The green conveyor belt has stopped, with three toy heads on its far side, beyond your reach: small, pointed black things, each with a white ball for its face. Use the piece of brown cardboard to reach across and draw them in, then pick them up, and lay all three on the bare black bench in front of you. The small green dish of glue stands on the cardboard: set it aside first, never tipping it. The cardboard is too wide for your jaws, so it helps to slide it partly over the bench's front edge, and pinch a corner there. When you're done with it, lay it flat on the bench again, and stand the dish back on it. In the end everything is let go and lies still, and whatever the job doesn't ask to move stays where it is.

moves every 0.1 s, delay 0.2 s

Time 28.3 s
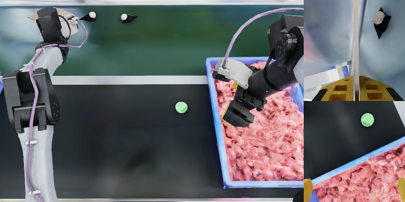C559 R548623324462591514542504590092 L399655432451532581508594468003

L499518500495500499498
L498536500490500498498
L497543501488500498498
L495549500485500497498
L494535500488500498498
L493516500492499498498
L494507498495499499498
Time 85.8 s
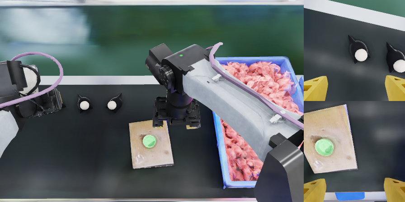C559 R516642317498600500600502497062 L421649341488580558597497524062

R508488493 L500485497
R508488494 L500485497
R507489495 L500486498
R505493496 L500490499
R502497498 L500496499
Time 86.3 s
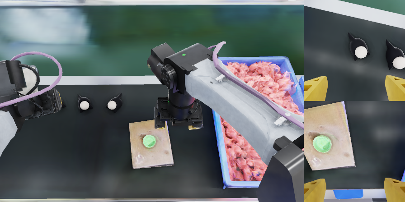C559 R517640316498600500600502498062 L422647340488581558597497524062

hold
hold
hold
hold
hold
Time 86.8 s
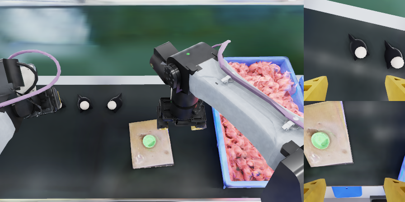C559 R518639315498600500600502498062 L422646340488580558597497524062

hold
hold
hold
hold
hold
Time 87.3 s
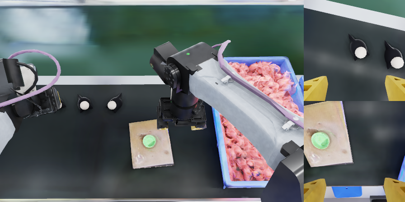C559 R518639315498600500600502498062 L422646340488580558597497524062

hold
hold
hold
hold
hold
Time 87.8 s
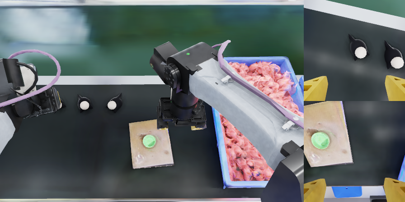C559 R518639315498600500600502498062 L422646340488580558597497524062

done
